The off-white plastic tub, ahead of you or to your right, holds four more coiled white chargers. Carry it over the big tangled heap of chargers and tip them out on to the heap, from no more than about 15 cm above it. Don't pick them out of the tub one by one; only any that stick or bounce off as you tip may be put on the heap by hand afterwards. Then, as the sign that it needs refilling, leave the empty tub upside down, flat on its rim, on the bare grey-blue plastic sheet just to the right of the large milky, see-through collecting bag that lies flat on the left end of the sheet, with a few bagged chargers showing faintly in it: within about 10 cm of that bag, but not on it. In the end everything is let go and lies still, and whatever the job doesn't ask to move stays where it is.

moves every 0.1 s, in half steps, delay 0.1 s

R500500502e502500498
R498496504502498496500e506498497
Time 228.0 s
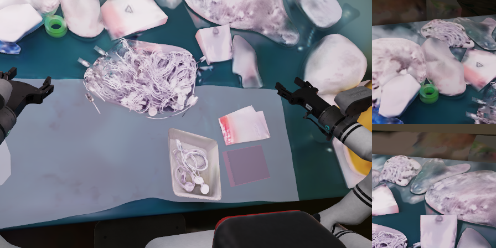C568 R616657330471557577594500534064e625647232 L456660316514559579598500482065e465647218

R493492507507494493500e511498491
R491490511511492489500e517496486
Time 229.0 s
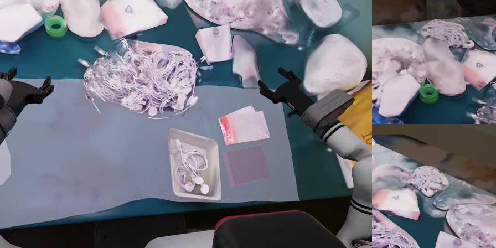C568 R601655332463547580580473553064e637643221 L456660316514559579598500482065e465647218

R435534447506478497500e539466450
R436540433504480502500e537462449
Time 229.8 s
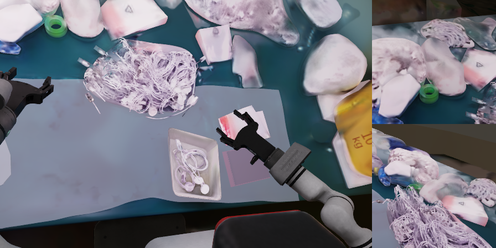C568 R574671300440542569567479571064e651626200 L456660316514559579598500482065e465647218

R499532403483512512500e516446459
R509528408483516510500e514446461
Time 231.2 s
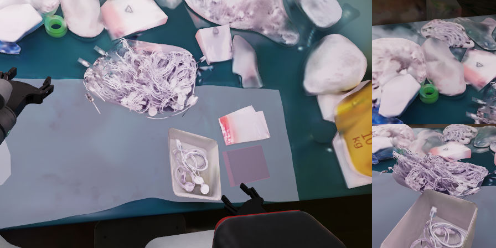C568 R583684257457558569588509547064e655601185 L456660316514559579598500482065e465647218

hold
hold
R485502507500510500474
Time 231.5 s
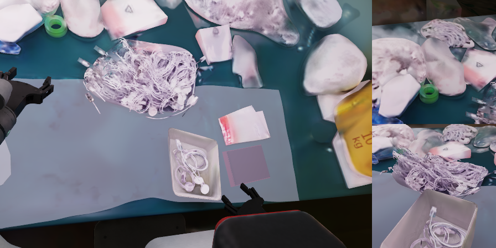C568 R583684257457558569588509547064e655601185 L456660316514559579598500482065e465647218

R468504517500520502474
R466508521497534508482
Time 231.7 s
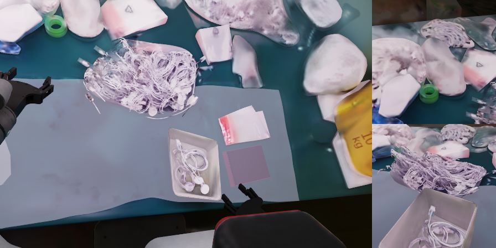C568 R582685257461559571589507544048e652604181 L456660316514559579598500482065e465647218

R476512522497542508500e376546413
R482524522497538506500e378542432
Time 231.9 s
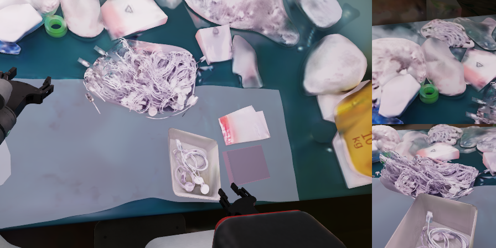C568 R579685259466558573593508537038e645608176 L456660316514559579598500482065e465647218

R487532525498532504500
R492532523500516504500
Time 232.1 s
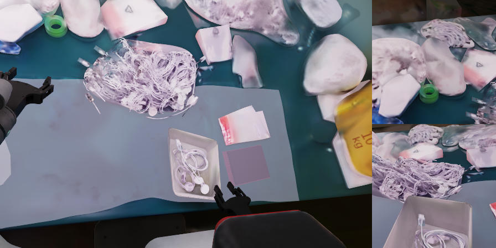C568 R577689261477559577597510521038e631613168 L456660316514559579598500482065e465647218

R494528520500506502500
R499516512500500500462e484514500
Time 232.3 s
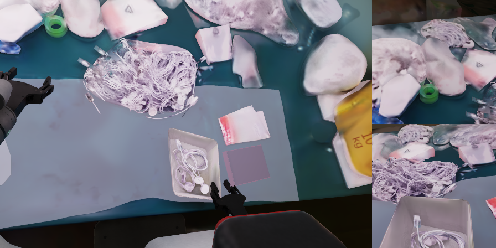C568 R577692263480559578598511517038e626616167 L456660316514559579598500482065e465647218

R495504506500500502462
R500500502500500500474
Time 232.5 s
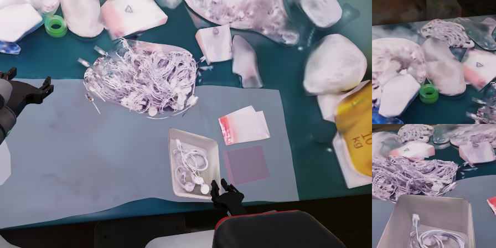C568 R576693264480559578598511517026e625618167 L456660316514559579598500482065e465647218

R500500500500500500487
R498502500500500500488
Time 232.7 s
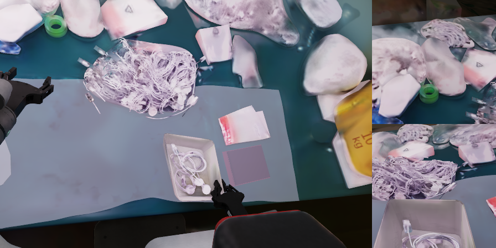C568 R577693264480559578598511517013e625617167 L456660316514559579598500482065e465647218

R498502500500500500488
R499486508504498500490
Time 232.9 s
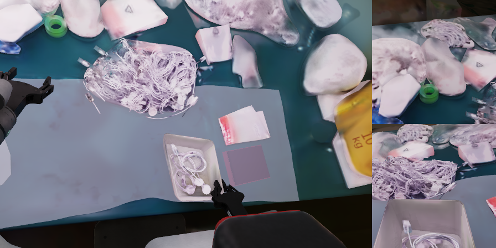C568 R577693264480559578598511517013e625617167 L456660316514559579598500482065e465647218

R499470514506494501490
R502456542512488501490
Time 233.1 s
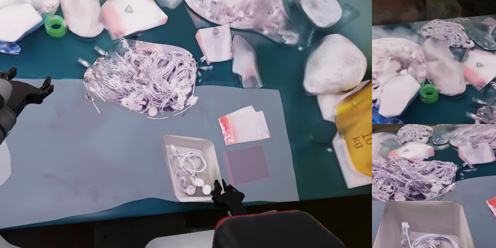C568 R577692265479559578598511518013e625617167 L456660316514559579598500482065e465647218

R507450567516484502490
R503466549512490501490
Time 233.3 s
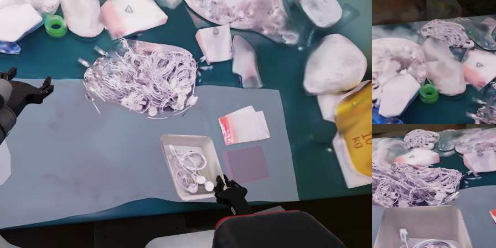C568 R577688269476556580597510522012e628617168 L456660316514559579598500482065e465647218

R494484516
R494496501
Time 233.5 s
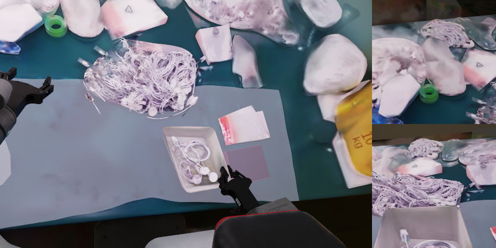C568 R578686273474553581596509525012e631619171 L456660316514559579598500482065e465647218

R496496502
R498496502
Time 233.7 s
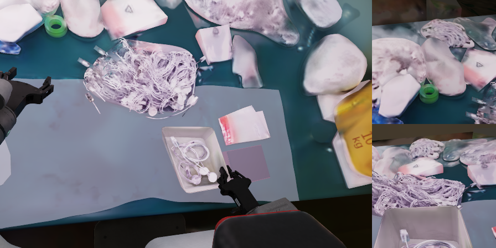C568 R578686273473553581596510526012e631619171 L456660316514559579598500482065e465647218

R498496502
R498496502
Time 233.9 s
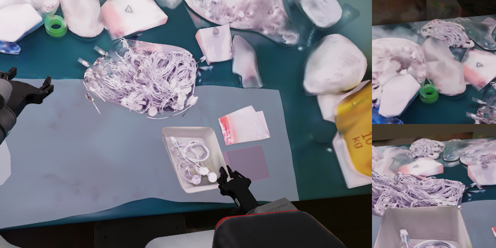C568 R578685273473553581596510526012e631619171 L456660316514559579598500482065e465647218

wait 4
R506500517502498498490
R515500534502494496490
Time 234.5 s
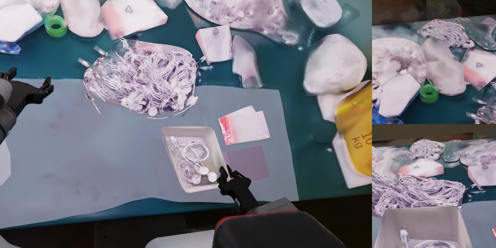C568 R577685274473552581596510526012e632619171 L456660316514559579598500482065e465647218

R527496555507492495490
R530494565509492493490
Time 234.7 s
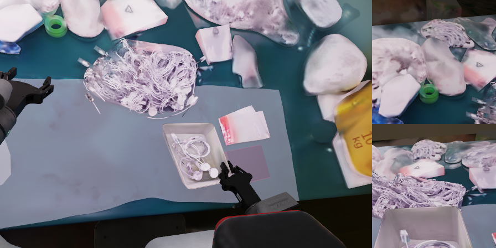C568 R579685278472552581596508528012e635621175 L456660316514559579598500482065e465647218

R526496559507492493490
R525494557505492492490
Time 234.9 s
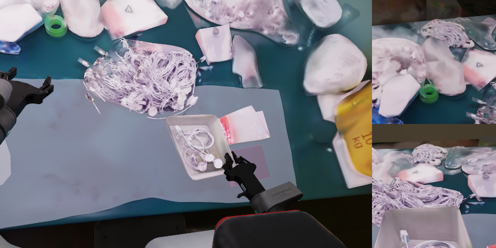C568 R582684284471550581595505531012e641623182 L456660316514559579598500482065e465647218

R528490563507490491490
R530486567509492489490
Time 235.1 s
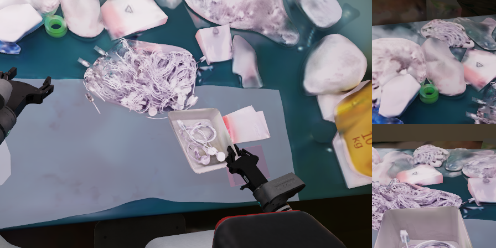C568 R584684290469550581594502534012e646624189 L456660316514559579598500482065e465647218

R528478563507492489490
R526472563507492487490
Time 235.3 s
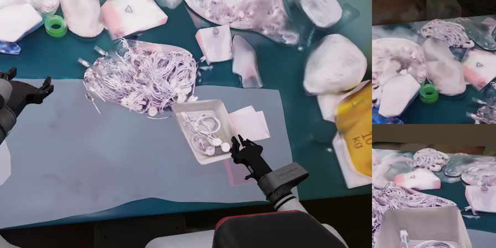C568 R587682296469549582593498537012e651624196 L456660316514559579598500482065e465647218

R528464567508492485490
R518476544505494490490
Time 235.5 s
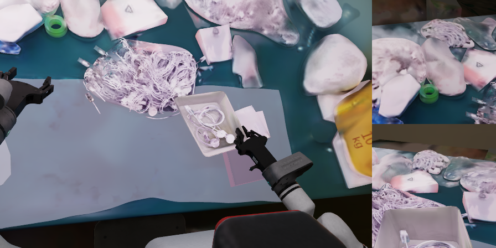C568 R589680301469548582592494539012e654623202 L456660316514559579598500482065e465647218

R518474546505494488490
R521474554506494484490
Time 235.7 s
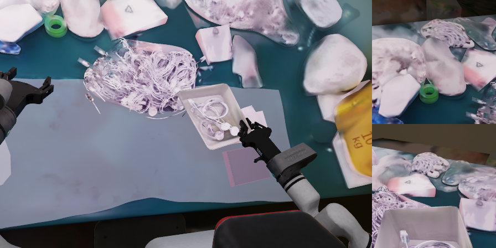C568 R591677306468548582590489541012e658620211 L456660316514559579598500482065e465647218

R525462571508494481490
R517474550505496486490
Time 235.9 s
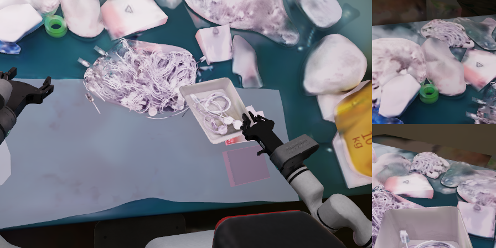C568 R593674312469549582589484543012e660617218 L456660316514559579598500482065e465647218

R517476552504498482490
R516476562503498474490
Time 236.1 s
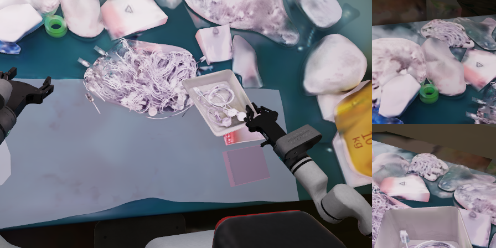C568 R594672316469548582587480544012e662614223 L456660316514559579598500482065e465647218

R515470568505498472490
R498466562503494470490
